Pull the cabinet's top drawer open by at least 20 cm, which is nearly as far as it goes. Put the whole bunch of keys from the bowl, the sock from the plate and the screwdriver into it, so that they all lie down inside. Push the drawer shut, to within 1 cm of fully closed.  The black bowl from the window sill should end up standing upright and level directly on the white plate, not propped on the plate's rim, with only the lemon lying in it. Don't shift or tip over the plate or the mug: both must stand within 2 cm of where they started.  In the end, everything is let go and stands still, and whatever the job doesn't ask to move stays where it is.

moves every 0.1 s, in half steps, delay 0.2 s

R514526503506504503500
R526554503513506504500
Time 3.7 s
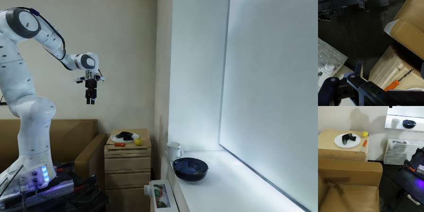C507 R382534517496599487432506573088e356441412

R538580503519510508500
R531574498517508509500
R534576494517508509500
R535576498521508510500
R537582499523510508500
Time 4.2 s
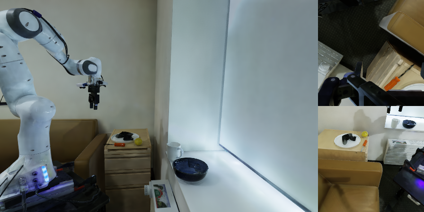C507 R388546519492600497436497577088e358441413

R531568496519508508500
R533570496519508508500
R535574498521508508500
R538582501523510508500
R533570498517508507500
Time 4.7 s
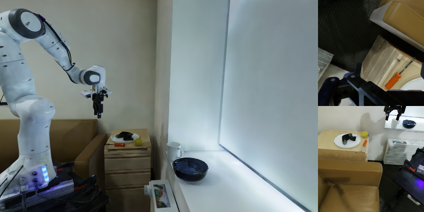C507 R395559520488599510441485580088e361440416

R535572496517508507500
R536574501519508508500
R540582501521510508500
R531570499517508507500
R530574501517508505500
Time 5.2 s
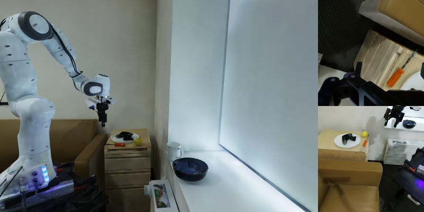C507 R402573520484596523448472581088e367441423

R531576506519508506500
R538584505521508506500
R534572502516506503500
R540576505516506503500
R543576512518508503500
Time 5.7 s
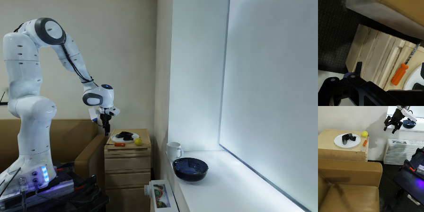C507 R407585519481592534454461580088e374442433

R548584517520508504500
R545572512516508503500
R548576513516508503500
R548580515519508506500
R552584516523508506500
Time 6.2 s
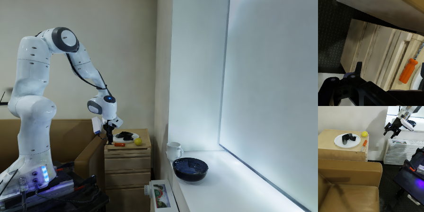C507 R413599519481588544460452578088e382448446

R547572513519508506500
R548576513519508506500
R547578519521510506500
R549584521523510506500
R544572516520508504500
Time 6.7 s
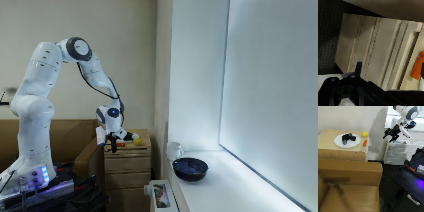C507 R420612521480581555467441574088e394456456

R545578518520510504500
R544580524522512504500
R546586529523512506500
R540574524519510506500
R542576528519510506500
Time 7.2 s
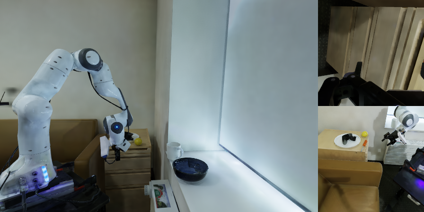C507 R426625524480572566474431568088e405468463

R540578536522512504500
R541584544526514505500
R534572537522512504500
R531574542522512504500
R529572552521512506500
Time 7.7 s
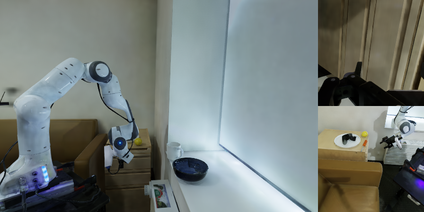C507 R432639529481562577483421559088e416485469

R529572564523514506500
R524562557520512504500
R519556554520512504500
R515546550518510503500
R514538545516510503500
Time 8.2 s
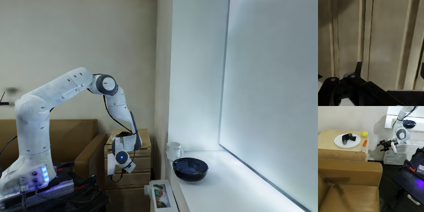C507 R435649538483553583489415551088e421499471

R515530539512508502500
R514524535510508500500
R513520529510508500500
R510516524510506502500
R509514520508506501500
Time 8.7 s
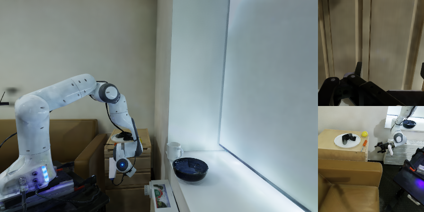C507 R436655545485547587492412546088e423508472

R509514518508506501500
R509512518508508501500
R507510516506506501500
R506506511506506501500
R507504507504504501500
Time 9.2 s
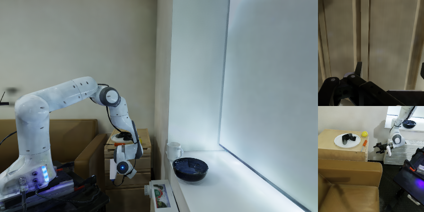C507 R436657548486544589493410543088e424512473

R508500503504506501500
R506500501
R506498501
R504498501
hold
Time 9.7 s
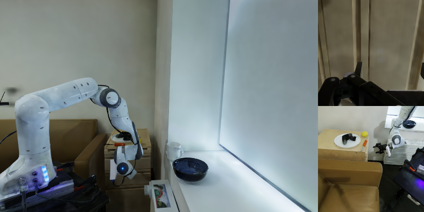C507 R436658548487543589494410543088e424514473

hold
hold
hold
hold
R500506520
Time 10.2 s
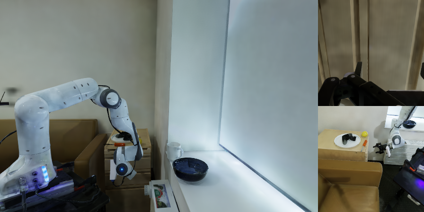C507 R437658549488542590495409542088e425515472

R503512539
R504520558498498500500
R504530566
R501532559494496501500
R499528553494496501500
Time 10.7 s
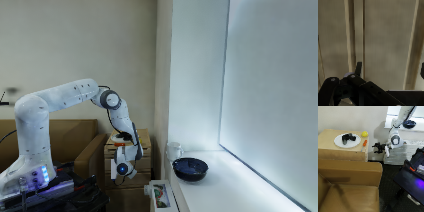C507 R438658556489540591494408539088e424517473

R496524542493498503500
R498522534493500503500
R497520530493500503500
R497520530493500503500
R497520528491500503500
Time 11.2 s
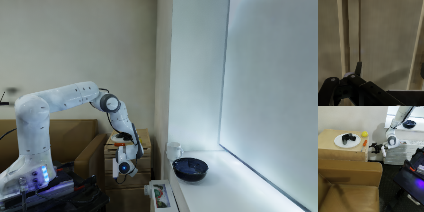C507 R437660563488539591493408539088e422521476

R495522528491500503500
R495528526491500504500
R494532523493500505500
R495538517493498503500
R496546509493498503500
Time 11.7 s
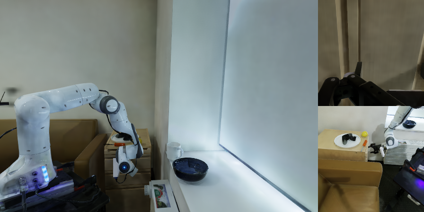C507 R437662566488540591493408540088e421524476

R498552498493500503500
R500560488493500503500
R503560470491500503500
R507560450489498502500
R510560423487498502500
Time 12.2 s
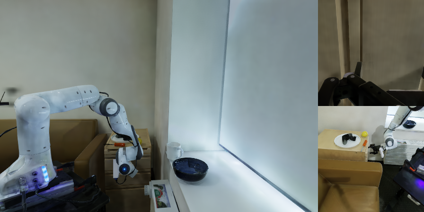C507 R437664567488537592494407536089e421527476

R515562395486498501500
R518562367484498499500
R522562347482498499500
R518560365480498498500
R517560371478498498500
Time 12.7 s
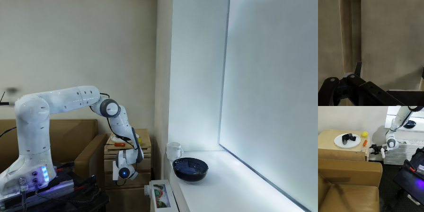C507 R438664558488533594495406533089e424527474

R518560367476498498500
R518560359476498498500
R518560357476498498500
R520560347476498498500
R515560373476498498500
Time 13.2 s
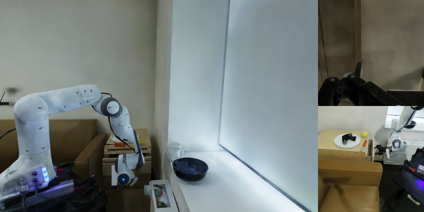C507 R440664546488533594495405532089e428525469

R516560369476498498500
R515560375476498498500
R516560365476496498500
R516560359478496498500
R516560359478498498500
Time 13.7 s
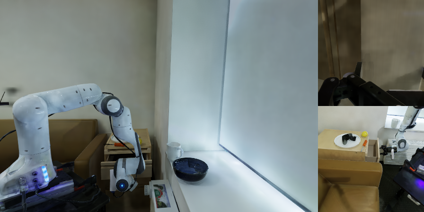C507 R442664532488533594495406533089e431524464

R514560381478498498500
R512560390476498500500
R510560402476496500500
R508560410476496500500
R508560414476496498500
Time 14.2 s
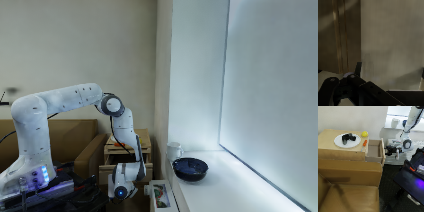C507 R444664519488533594495405532089e435523459

R507560418476496498500
R506560420476496498500
R506560422476496498500
R506560422478496500500
R506560424478496500500
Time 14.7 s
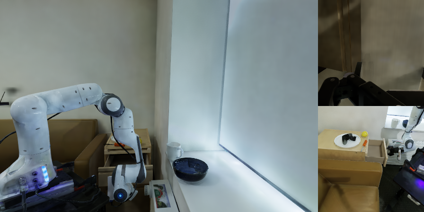C507 R444664514489533594495406533089e436523458

R505560428478496500500
R504560434478496498500
R503560440478496498500
R502560445478496498500
R501560447478496500500
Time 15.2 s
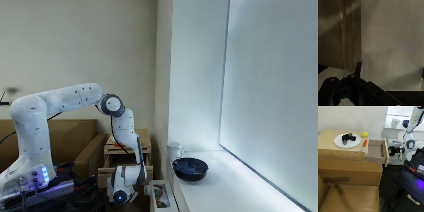C507 R445664511489533594495406533089e436523457

R501560447478496500500
R501560447478496500500
R501560447478496500500
R501560447478496500500
R501536464478496500460
R497512481478496500460
R498504479478496500460
R500506476476496500472
R501512462476494498481
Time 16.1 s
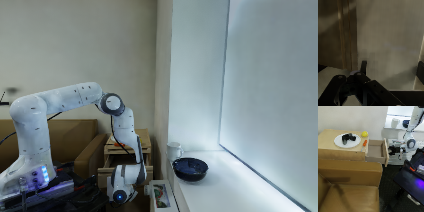C507 R445660511489533594496405532061e436520457

R503518448476494498491
R504496442466494498500
R505464438458496496500
R505422438446496494500
R502380445440496495500
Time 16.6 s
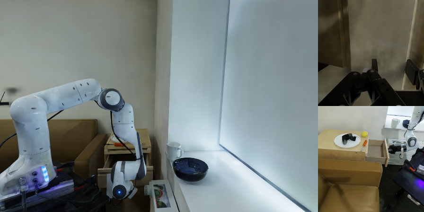C507 R445658508489539591494408539048e434510457

R490350478440498497500
R477334504440500497500
R458340539441504499500
R448352564443508500500
R446382574453512500500
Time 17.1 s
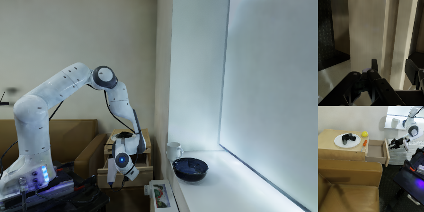C507 R446637506490571570489430570048e418482462

R448408574461512501500
R457430567465512500500
R477454536476510500500
R487458540478508500500
R491456549476510500500
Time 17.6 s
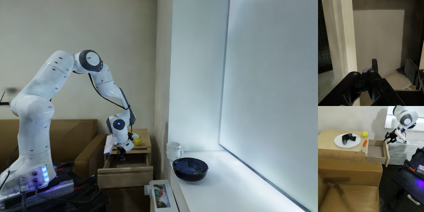C507 R436624521493585553493447584048e399466466

R488450565472510497500
R490454557478508496500
R484452566479508494500
R484450566476508496500
R484446574474510495500
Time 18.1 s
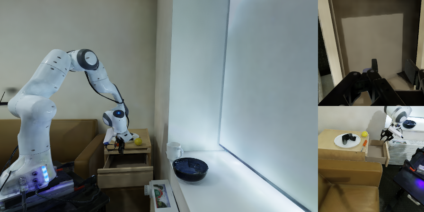C507 R433619530494591542495458591048e393464468

R491452561481510494500
R488448565481510492500
R487446569479510492500
R484442576477512494500
R484452564484510497500
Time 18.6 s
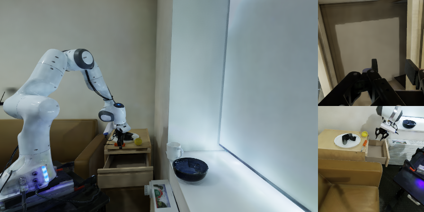C507 R429614541496596528497472596048e384464471

R484454568482510497500
R487456569478510496500
R492456576476510496500
R496464568481508494500
R500470565483506495500
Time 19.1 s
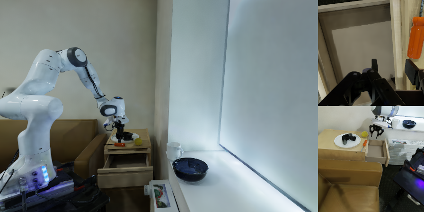C507 R424606552496599516501484599048e374464474

R504478558483506493500
R509478552483506493500
R507478550485506493500
R506480544489506494500
R507480538489504492500
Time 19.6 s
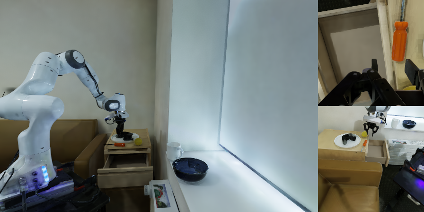C507 R422602561496600507503493600048e369467478

R508480532491504492500
R507480530491504492500
R505480529491504492500
R505480529491504492500
R506482525493504493500
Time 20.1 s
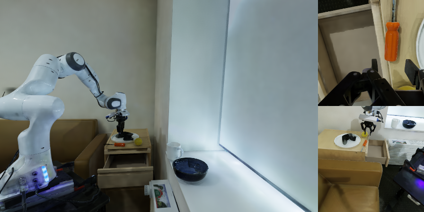C507 R421601565497600503504497600048e368470480

R507484520495502493500
R508486514495502493500
R508486510495502493500
R508484510495502493500
R506484509497502493500
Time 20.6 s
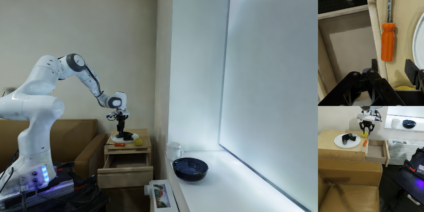C507 R421601567497600501505499600048e368472482

R504486509497502493500
R501492506
hold
hold
hold
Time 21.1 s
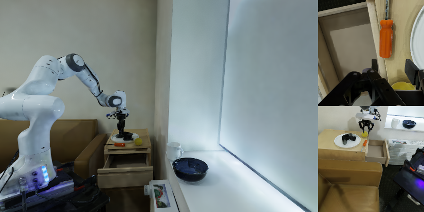C507 R422598569500600500505500600048e367472482

hold
hold
hold
hold
hold
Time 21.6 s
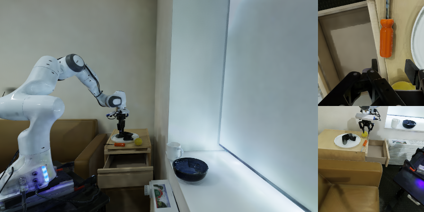C507 R422600568500600499505501600048e367474483

R489526502
R479552504502498500500
R472578507502496500500
R471594513
R477596512
R487586514506500503500
R493572515508500503500
R499546518508500503500
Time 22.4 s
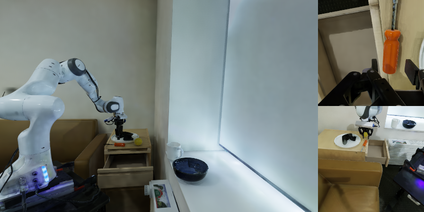C507 R417615567501600497503503600048e366479487

R501536518508500503500
R499530518508500503500
R499530516508500503500
R499530514508500503500
R500530512508500503500
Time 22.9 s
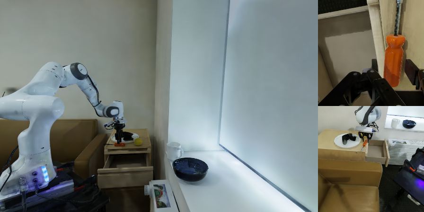C507 R417620568502600497503503600048e367484489

R500528512508500503500
R498528512508500503500
R497526514507500505500
R497520514507500505500
R500514512508500503500
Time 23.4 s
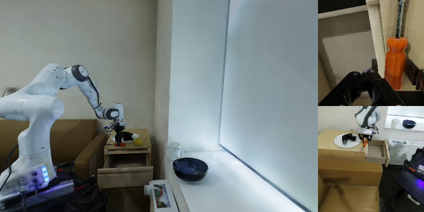C507 R417624568502600496503504600048e367486491

R500510512508500503500
R498508512508500503500
R498506512508500503500
R498506510508500503500
R499506508508498503500
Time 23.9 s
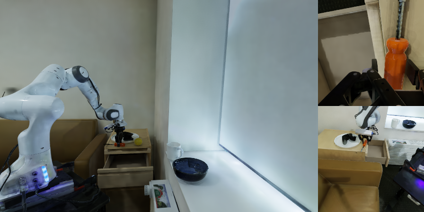C507 R417625569502600497503503600048e368487491

R501506504
R500502500
hold
hold
R496498497
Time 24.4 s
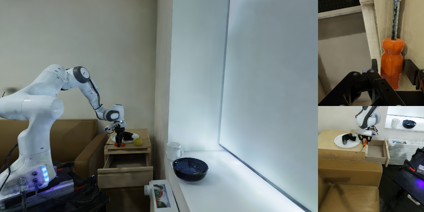C507 R417626570500600500503500600048e369487491

R496498497
R499498496
R499498496
R499498496
R499498496
R498496498
R498496498
R498496498
R498496498
R498496498
R498496500
hold
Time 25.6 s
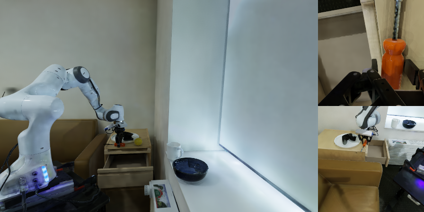C507 R417627570500600500503500600048e369487491

hold
hold
hold
R502500498498502500460
R502500500498502500460
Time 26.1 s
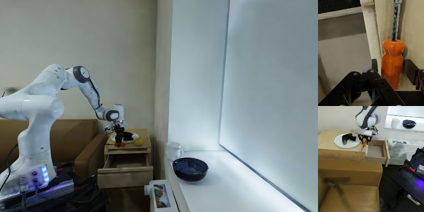C507 R416626570500600501503499600048e369487491

R502500500498502500460
R502500500498502500464
R502500500498502500470
R502500500498502500470
R502500500498502500470
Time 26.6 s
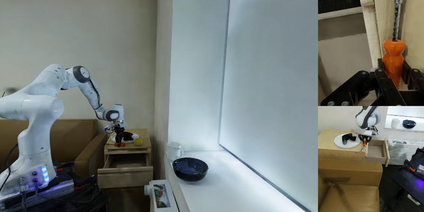C507 R416626570500600501503499600029e369487491

hold
hold
hold
hold
R502482502
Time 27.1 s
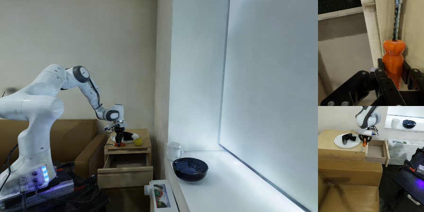C507 R416626569500600500504500600029e368487491

R502464502
R509436496
R515412486
R535420466496496501490
R553438445492492501490
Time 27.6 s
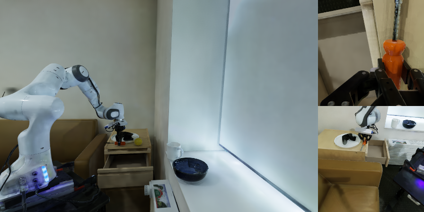C507 R418620571501600500504500600029e368485490

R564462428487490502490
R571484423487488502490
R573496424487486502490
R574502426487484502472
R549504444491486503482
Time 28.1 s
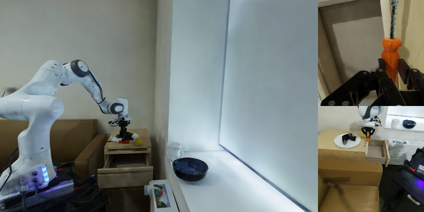C507 R432613560502600492501508600012e372479487

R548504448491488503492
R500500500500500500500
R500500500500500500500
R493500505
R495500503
